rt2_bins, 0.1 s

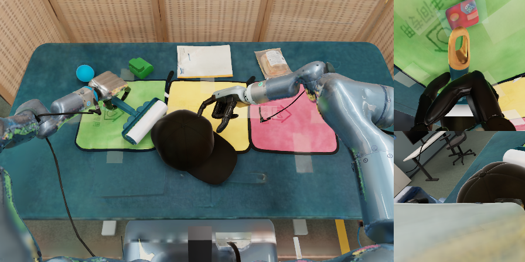R 430 -29 136, -67 69 -27, 72 52 -47, 96, tips -18 78 133, -24 158 136, -35 86 99, -47 84 79, -64 80 72. L 547 266 66, -17 -28 -94, 83 -56 1, 25, tips 26 95 108, 50 122 128, 46 83 83, 57 81 65, 70 83 52. Camera -5 4 844, 50 1 -87, 1 -100 0

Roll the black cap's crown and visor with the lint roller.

0 128 128 127 127 128 128 2 128 128 128 128 128 128 128 128 128 128 128 128 128 128 128 128 132 119 128 129 129 204 128 128 128 128 128 128 128 128 128 128 128 128 128 128 128
